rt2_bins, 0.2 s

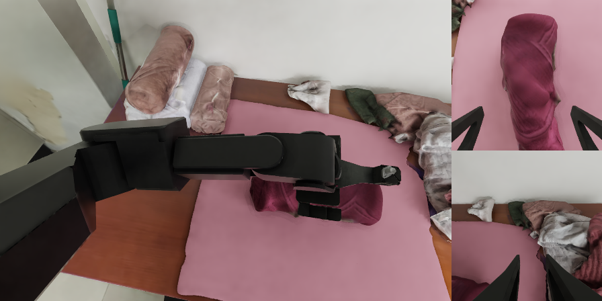R 415 -519 268, 87 -11 -48, -13 -99 -1, 29. L 373 -175 194, 17 -50 -85, -95 13 -27, 100. Base. Camera 219 26 579, 51 0 -86, 0 -100 1

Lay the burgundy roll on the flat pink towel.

1 128 128 128 128 128 128 178 128 128 128 128 128 128 0 128 128 128
